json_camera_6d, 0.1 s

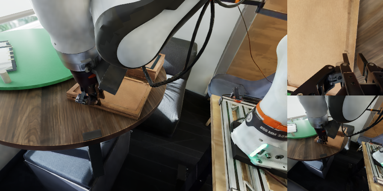R -136 10 494, -3 55 84, -30 79 -53, 22. Camera 391, 12 -76 -65
{"arm": {"position": [-0.136, 0.010, 0.494], "rotation": [0.954, 0.264, -0.144, -0.299, 0.793, -0.531], "gripper": 0.022}}

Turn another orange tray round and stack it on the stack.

{"arm": {"position": [-0.132, 0.016, 0.501], "rotation": [0.948, 0.280, -0.151, -0.316, 0.790, -0.525], "gripper": 0.022}}
